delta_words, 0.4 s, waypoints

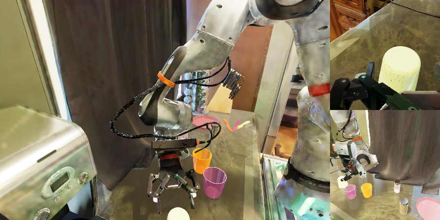R 29 422 295, 11 45 -88, -99 1 -12, 89. Camera 502, 0 38 92, 100 1 0

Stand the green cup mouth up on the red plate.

R right 5 down 31 near 18 tipaway 1
